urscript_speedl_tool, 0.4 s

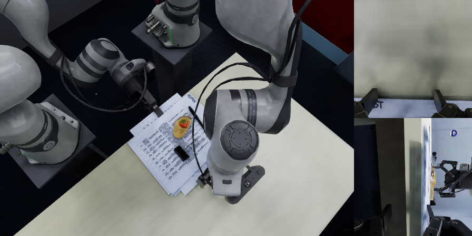R -62 774 310, 65 17 -74, 11 -99 -13, 58. L 121 750 112, 2 100 -3, -75 0 -67, 88. Camera 755, 0 93 36, 100 0 0

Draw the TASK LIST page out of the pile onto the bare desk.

speedl(in_tool([0.000, 0.000, 0.000, 0.00, 0.00, 0.00]), a=5) # right
rq_move(89) # right
speedl(in_tool([-0.027, 0.000, -0.002, 0.00, 0.00, 0.00]), a=5) # left
rq_move(0) # left
